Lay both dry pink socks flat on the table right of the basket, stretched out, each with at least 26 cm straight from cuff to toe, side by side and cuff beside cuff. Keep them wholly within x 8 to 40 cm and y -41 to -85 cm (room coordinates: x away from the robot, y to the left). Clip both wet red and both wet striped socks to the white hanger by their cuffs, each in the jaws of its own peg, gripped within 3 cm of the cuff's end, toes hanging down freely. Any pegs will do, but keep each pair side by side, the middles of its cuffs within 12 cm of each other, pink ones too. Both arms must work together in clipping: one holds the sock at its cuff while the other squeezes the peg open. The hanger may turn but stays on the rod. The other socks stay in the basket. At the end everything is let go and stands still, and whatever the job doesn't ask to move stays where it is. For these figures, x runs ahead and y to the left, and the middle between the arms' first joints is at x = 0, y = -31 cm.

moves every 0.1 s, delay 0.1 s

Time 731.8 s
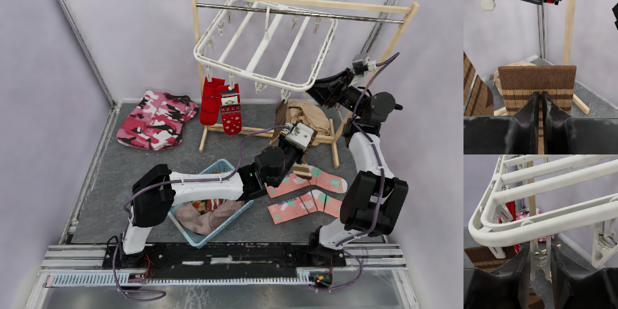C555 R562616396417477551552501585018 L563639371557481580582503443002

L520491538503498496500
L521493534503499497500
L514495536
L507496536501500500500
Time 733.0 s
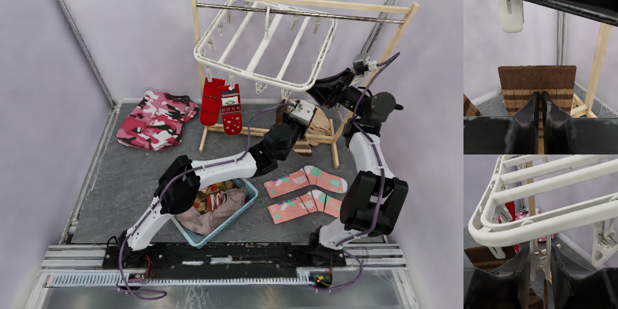C555 R562616396417477551552501585018 L567642394552480583585505447002

L487479504501502496500
L485473504502502495500
L484469504502502494500
L485467502502502493500
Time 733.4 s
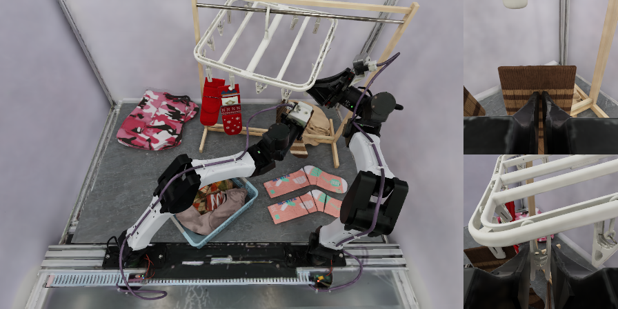C555 R562616396417477551552501585018 L566646396553482583585507447002

L488465499502502492500
L491467497502502492500
L493469496502502493500
L493470496502502493500
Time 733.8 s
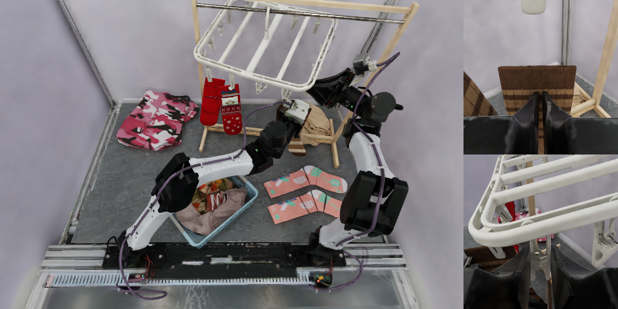C555 R562616396417477551552501585018 L565645397553482583585506447002

L493470496502502493500
L493471497502501494500
L494477498502501495500
L497489500
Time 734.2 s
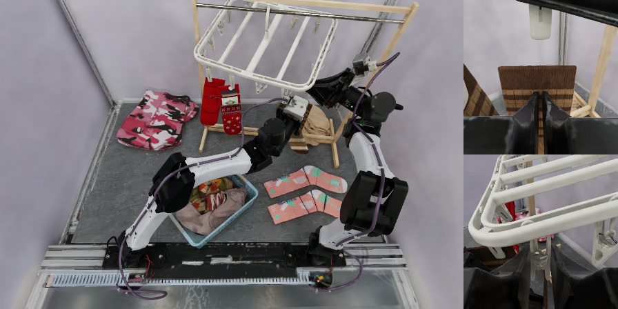C555 R562616396417477551552502585018 L563637395553478582584502446002

L500500502
L502507502
L503508501
L503508501
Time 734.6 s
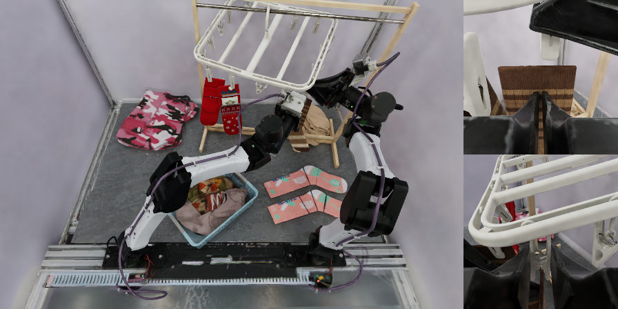C555 R562616396417477551552502585018 L562635396553476582584501446002

L503508501
L503507501
L503507501
L503507501
L503507501
L503507501
L502506501
L501503501
hold
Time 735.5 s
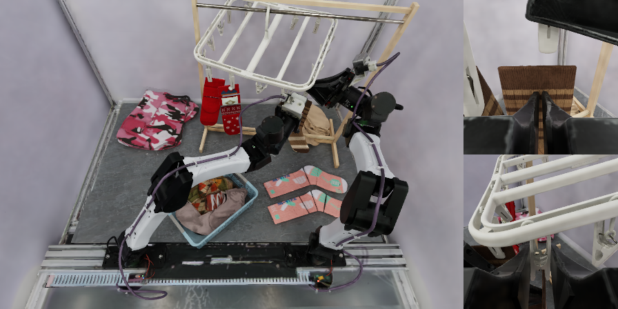C555 R562616396417477551552502585018 L563637396553478582584502446002

L500497500
L500497499
L500497500
L500497500
L498493499
L496489499
L494485499
L493481499
L493482499
L492481499
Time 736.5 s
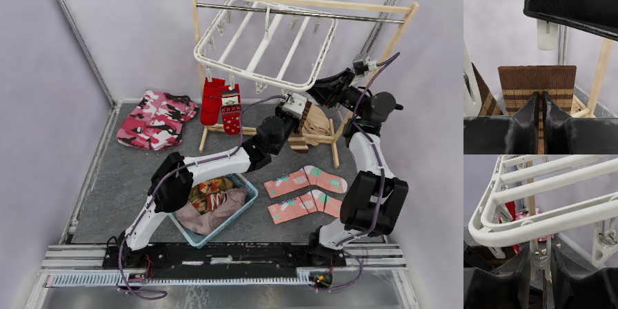C555 R562616396417477551552502585018 L563638396553478582584502446002

L492482498
L492482498
L492482498
L492481498
L493482498
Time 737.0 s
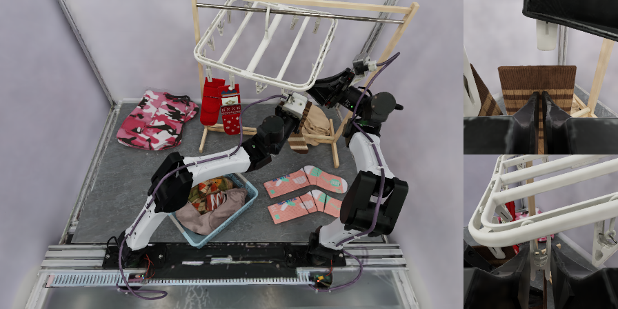C555 R562616396417477551552502585018 L563638396554479582584503446002

L493482498
L495485498
L498493499
hold
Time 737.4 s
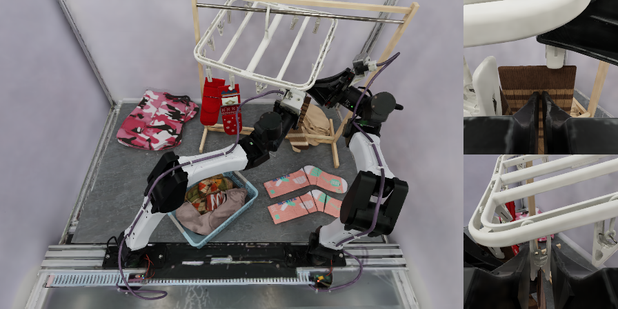C555 R562616396417477551552502585018 L561632396553477582584502446002

L503506501
L503507501
L503506501
L503506501
L503506501
L502506501
L502507501
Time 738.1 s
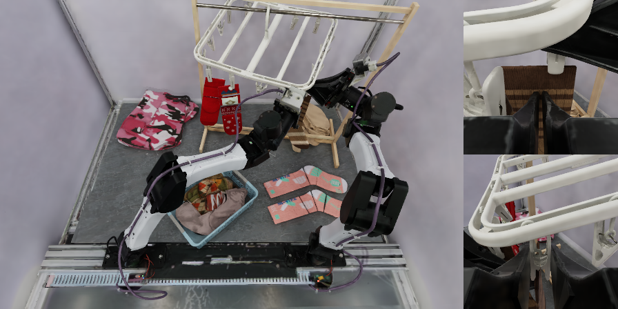C555 R562616396417477551552502585018 L560631396553476582584501446002

L503508501
L502507501
L502507501
L502507501
L502507501
L502505501
L501503501
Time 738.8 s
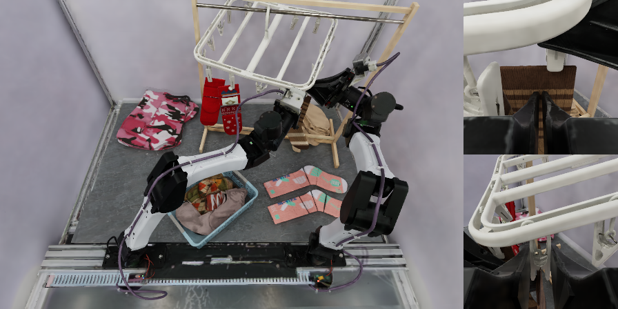C555 R562616396417477551552502585018 L561632396553477582584502446002

hold
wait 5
L499494500
L499490500
L499486500
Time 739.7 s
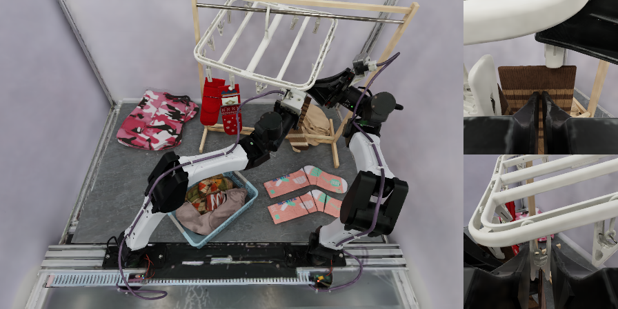C555 R562616396417477551552502585018 L561633396553477582584502446002

L499483500
L499488500
L500495500
hold
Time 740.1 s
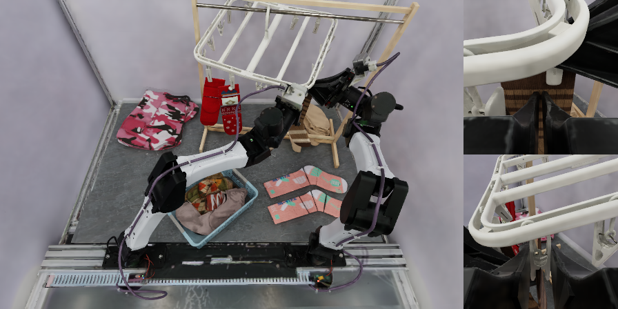C555 R562616396417477551552502585018 L561628396553476582584501446002

hold
hold
hold
R500500500500500500523
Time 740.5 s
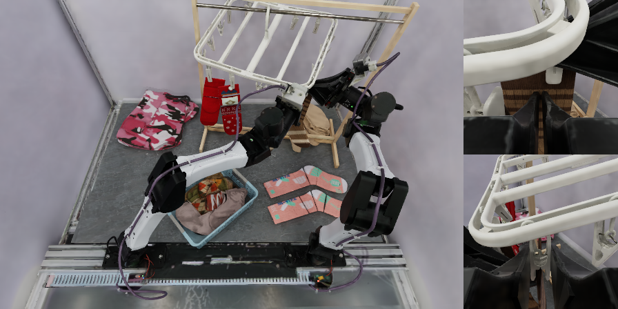C555 R562616396417477551552502585018 L561629396553477582584502446002

R500500500500500500523
R500500500499500500521
hold
hold
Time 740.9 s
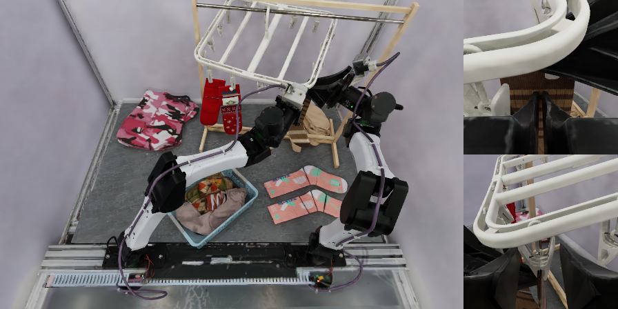C555 R562616396417477551552502585040 L561628396553477582584502446002

hold
hold
R507502496499500501500
R514504492
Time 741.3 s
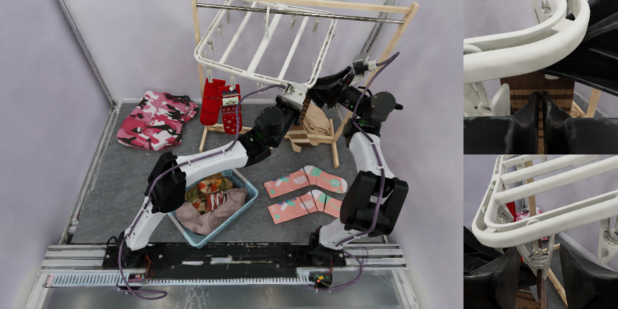C555 R562617396417477552552503585040 L561628396553477582584502446002

R518507488498500501500
R518510487497499501500
R513514487496497501500
R506513489497497500500
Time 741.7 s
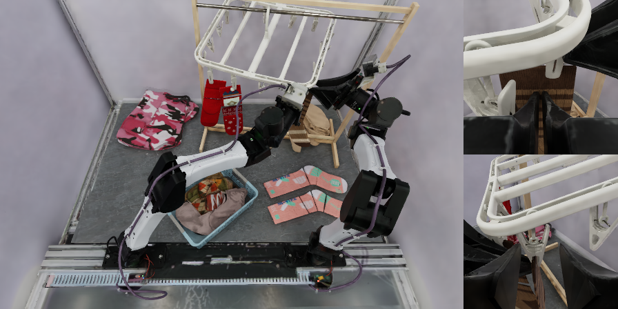C555 R568616394420476554555505583040 L561628396553477582584502446002

R504514490497496499500
R504516492496497499500
R506516493496497499500
R508518494495498500500
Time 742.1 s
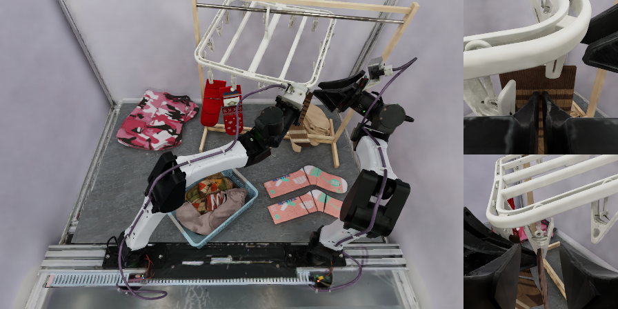C555 R570616391419475554554505584040 L561628396553477582584502446002

R507518494495497500500
R507519496495497500500
R504518498495497500500
R502518500495498500500
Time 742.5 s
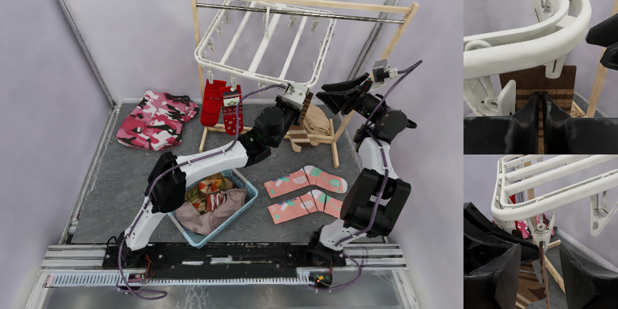C555 R572616389419475553554505584040 L561628396553477582584502446002

R501517501495498500500
R501517501495498500500
R501516501496498499500
R501514502496499499500
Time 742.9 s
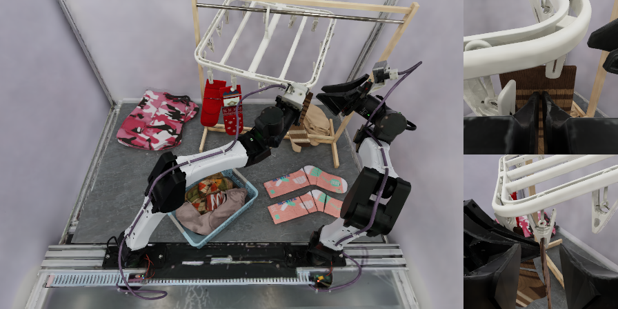C555 R572618389418476553553506585040 L561628396553477582584502446002

R502510502497499500500
R501505501
R501502501
hold
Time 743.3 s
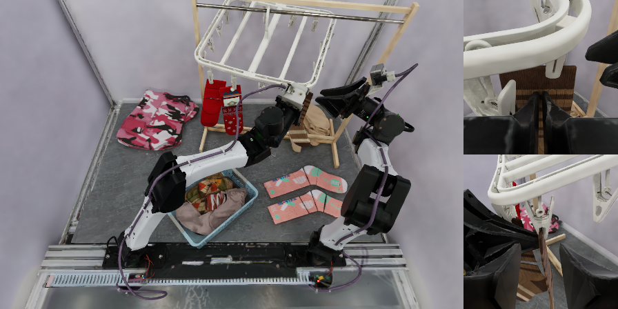C555 R572620390418477552552509585040 L561628396553477582584502446002

hold
hold
R504500497493501504500 L500500500500500500515
R509501495486501508500 L500500500500500500515
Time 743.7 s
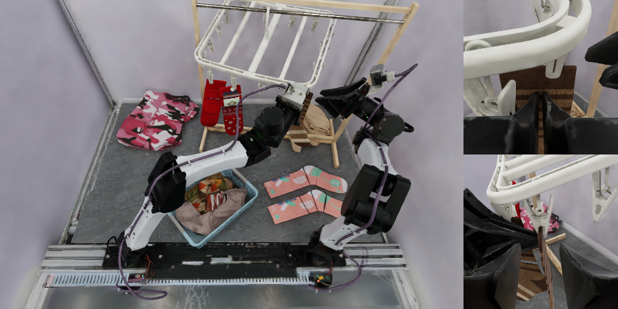C555 R572621389418477553552509585040 L561628396553477582584502446004

R513503493480501512500 L500500500500500500512
R513501489477500514500
R513501486476500515500 L498500493
R514501484475500515500 L496502486
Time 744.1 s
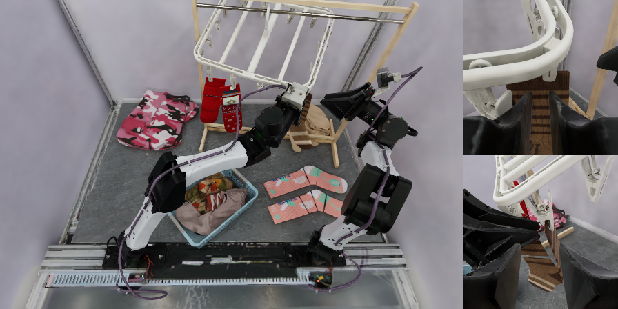C555 R577623389422478558552528581040 L561628396553477582584502446016

R519505481481503506500 L495503478
R522509480486505498500 L492503472
R522513480494507488500 L492491464
R520516482500508481500 L492480459503500496500
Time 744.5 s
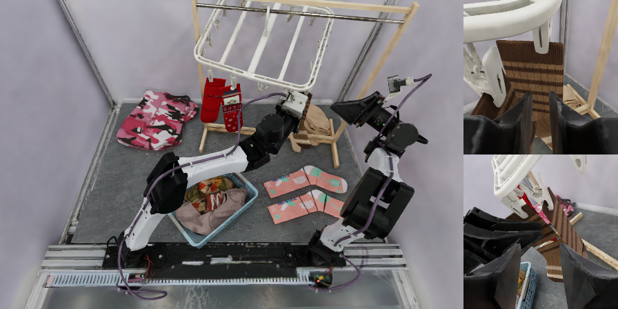C555 R586626383427485567554547570040 L562637391554482582584504445016

R519519484505508476500 L492476458504499495500
R520523486506508474500 L493480459503498496500
R523527488507508474500 L493488458502499498500
R526528489507509472500 L492494457501500500500
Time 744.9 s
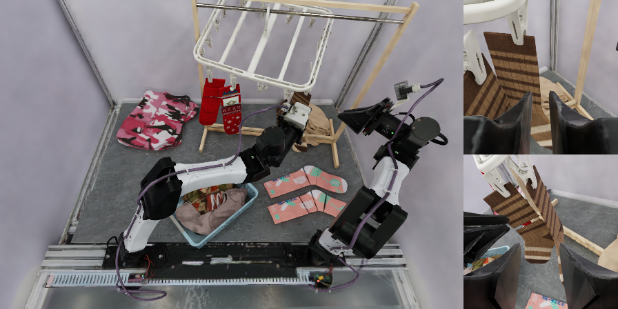C555 R591630379431496572567533566040 L563634379555479581583502444016

R528527484509510469500 L488496454499503501500
R527528479510510466500 L484494452497505502500
R521524478509508470500 L484489463498504500500
R514521479507506475500 L482490463497506501500
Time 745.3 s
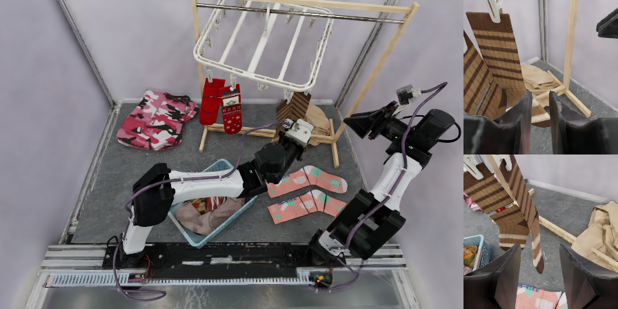C555 R598634379438503578577519561040 L561636366559482579580504440016

R507517482505503481500 L483498461495507502500
R501511486504501486500 L485507466494507504500
R496505491503499492500 L482510462492508506500
R495499495503498495500 L477510462491508507500
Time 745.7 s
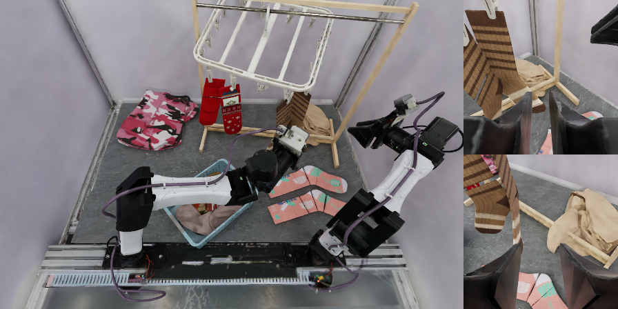C555 R601640375442511581582507557040 L557634357564485576577502436016

R496494496503498496500 L474513465491507508500
R496493497503498497500 L467512469490506508500
R496491497503498498500 L462514474489505509500
R497491499503498498500 L457521477488504511500
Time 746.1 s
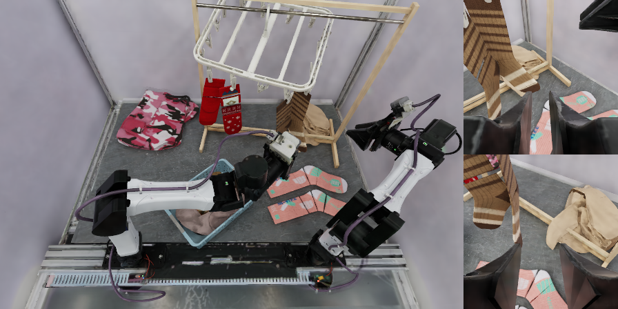C555 R601640375442512581581504558040 L549635349568495573573502432016

R497492499 L454523479487503512500
R498495499 L453524480487503512500
R498497499 L455527482487502512500
R498499500 L465527485490502511500
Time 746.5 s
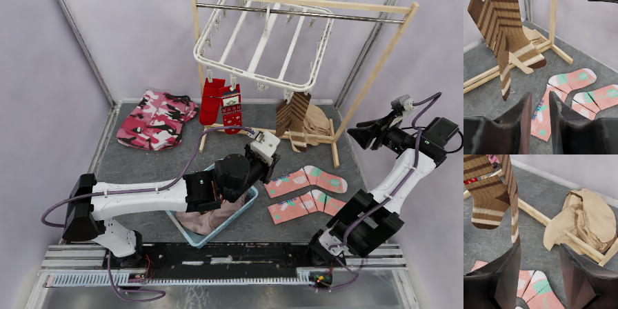C555 R601639374442512581581502558040 L535636345569506572572500431016

R498499500 L470527487490502511500
L474527489491502511500
L475527489492501510500
L475523491493500509500
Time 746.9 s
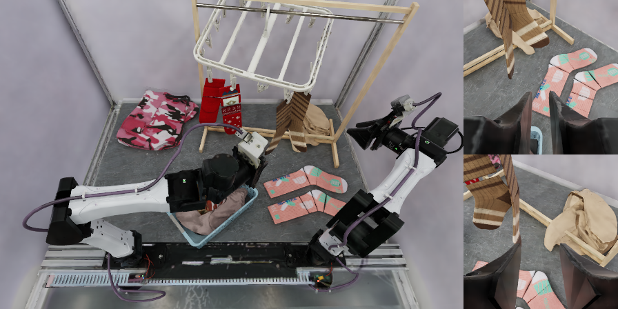C555 R600638374441511580581502559040 L530638342570515570571500429016

L477520493494500507500
L480518494495500506500
L482517495495500506500
L483517496495500505500
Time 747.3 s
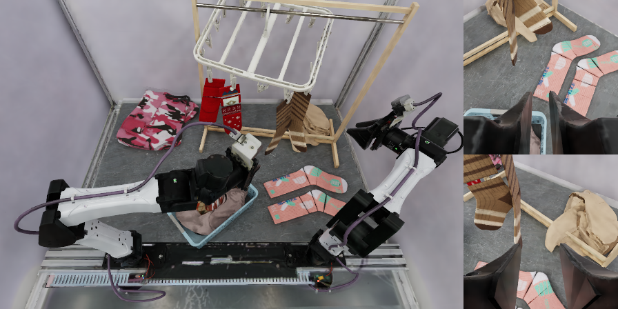C555 R600638374441511580581502559040 L524640340569521569571501429016

L483516496495500505500
L483515496496500505500
L486514496497500504500
L489514497497500504500
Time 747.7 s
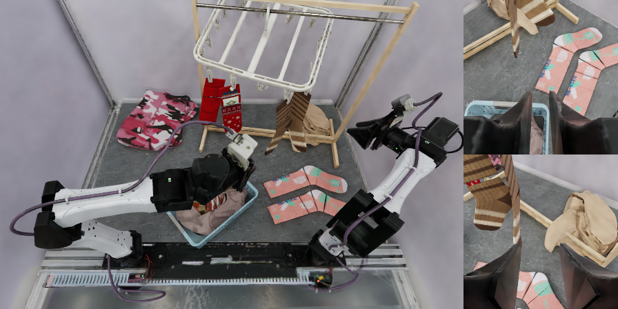C555 R600638374441511580581502559040 L522641340569524569571501429016

L491514498498500503500
L493513499498500503500
L493512499498500503500
L493511499
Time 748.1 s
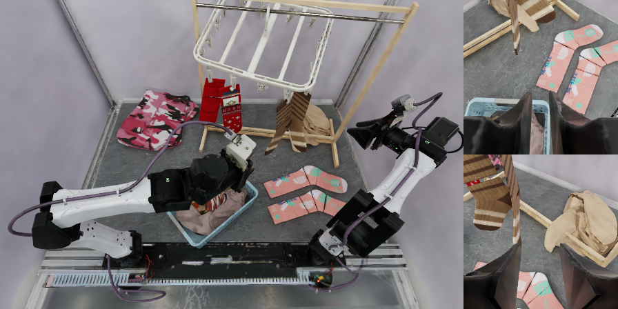C555 R600638374441511580581502559040 L521642340569525568570501429016

L494510499
L495506499
L498502500
hold
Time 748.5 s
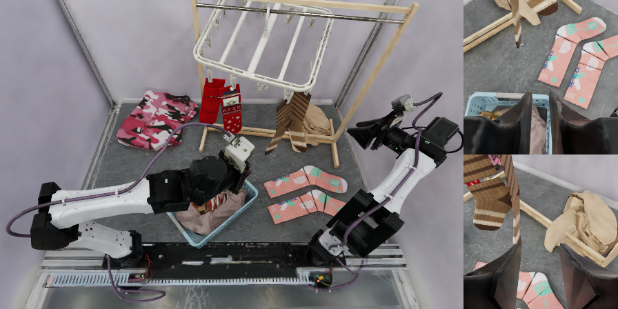C555 R600638374441511580581502559040 L519645339568527568570502429016

hold
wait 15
R499514507496506499492 L490502503496494501500
R499527514493512498492 L479504506493488502500
R499529516493513496494 L475504507492487503500
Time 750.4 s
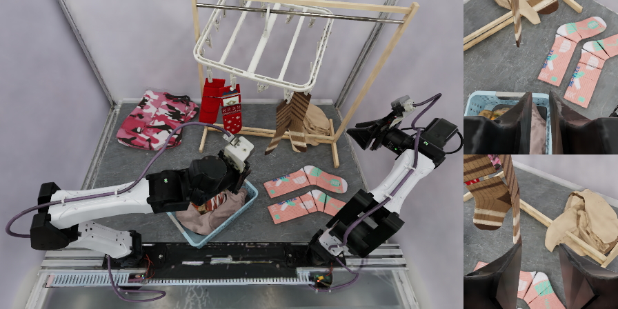C555 R600644375443513581582507557033 L518646340566530569572501430016

R501524522494516493491 L469501509491483503500
R505521526495519490491 L465500510490481503500
R506521524495518492493 L467499509491482503500
R507525525494520492490 L464502509490481504500
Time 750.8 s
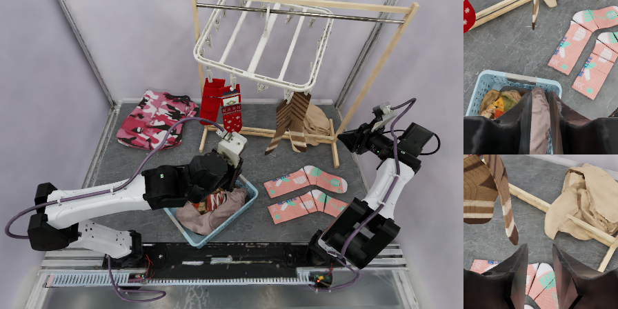C555 R597655380452524584588510547024 L511647342555538574581497441016

R510525526494522491491 L462505509489480505500
R509522523495520491493 L466506508490482505500
R509523524495521491492 L465507508490481505500
R512523526496522490492 L463509508489481506500
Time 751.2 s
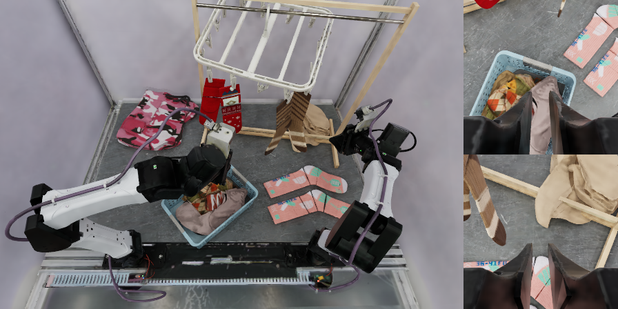C555 R596666385465535587594510534014 L502648345542548577589494455016

R511520525497521491495 L466507507491483506500
R511523528496521492500 L465506507491482506500
R514524532496522493500 L464507505490482506500
R514522532497520493500 L466506505491483506500
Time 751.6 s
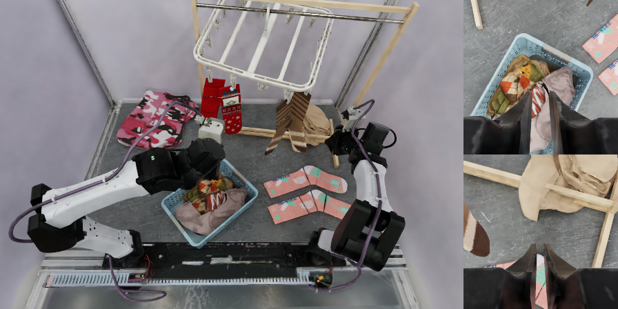C555 R595676390480545587598507519007 L494650347529557577595494469016

R513523535497520494492 L465508503490481506500
R514521537498519494492 L464511500489481506500
R512513535500517495500 L469510498490483505500
R512510538501516495500 L468512495489482504500
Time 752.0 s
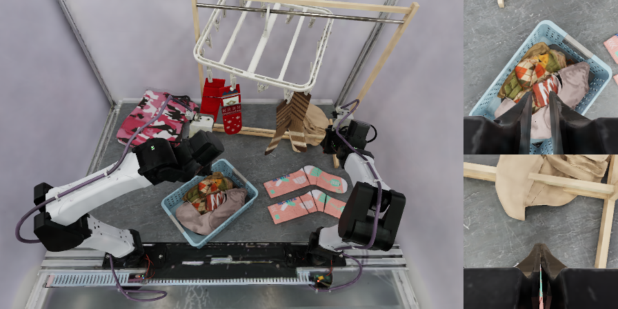C555 R596690397492557582600506506000 L486653349513566574599495487016

R512503543503516495500 L469514491487482503500
R512493543506513495500 L475512490489485502500
R511494547506513495500 L476516485487484501505
R510496547505514495500 L478519481487483500505
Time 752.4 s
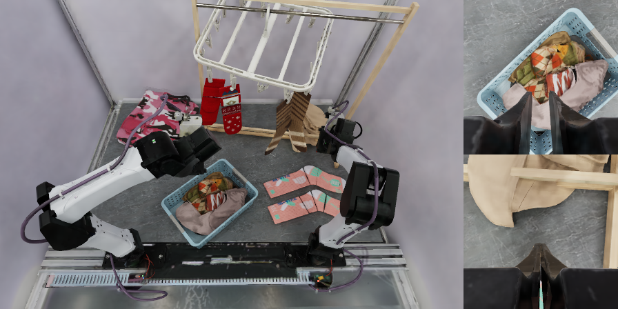C555 R597699403500563578600505496000 L479657348502573568600496502017

R509492544506513496500 L481517482488485500500
R508496545505512496500 L481524476486483500500
R509497545505512496500 L481531470484482499500
R511494547507510496500 L479539464482479498506
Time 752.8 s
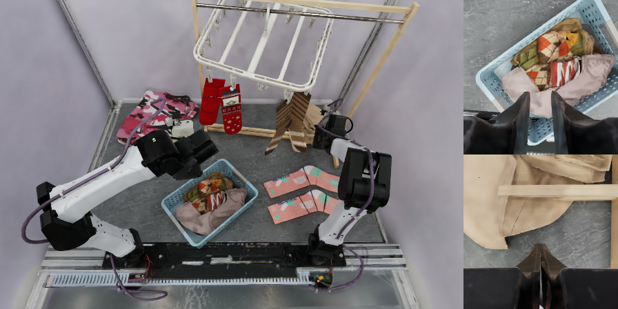C555 R598705412507566575599503488000 L476661344495580560598493518021

R509494545507508497500 L478540460481478497506
R507488533508506497500 L482526468486483497505
R508483533509505497500 L483523468487483496500
R507482534510503496500 L483525467486482496500
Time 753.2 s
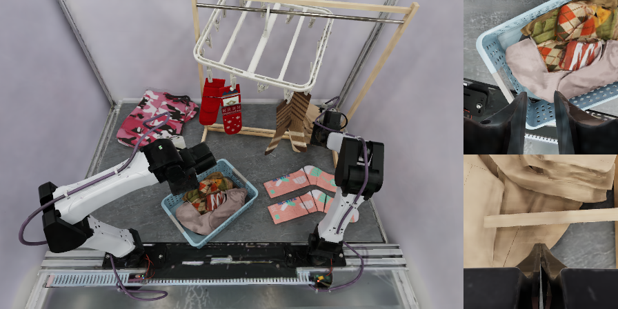C555 R600710418510568573599502484000 L472671335490588546593492535027

R507481532510503496500 L483523471488485498500
R507484532509503497500 L483526469486484499507
R507485530508503497500 L483526467485482498507
R507482529509503497500 L484523472487486500505
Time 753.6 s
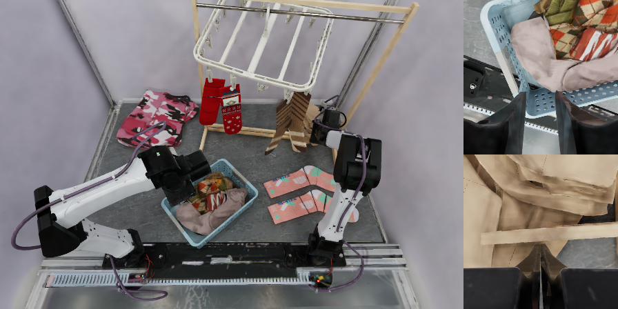C555 R601712423511567573599502483000 L469679328488594533587493549033

R507482528509503497500 L485522472487485499500
R508481527509503496500 L487519474488486498500
R508479529510503496500 L486521473488486499500
R508477528510503496500 L488516478490489500500
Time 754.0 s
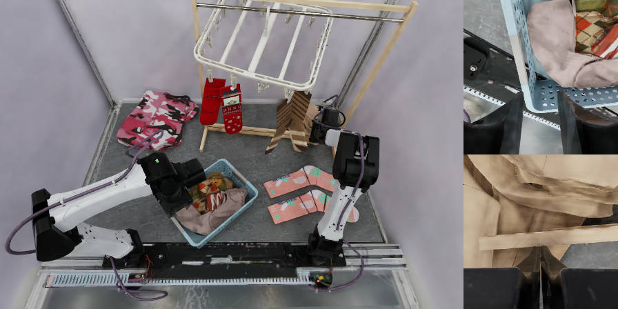C555 R601714425511568572599502483000 L466685321487597521579497561033

R509477530510503496500 L492509485493493501500
R510478533511503496500 L493505491495496502500
R510477531511503496500 L492503493497498503500
R510478531511503496500 L491503494497499504500
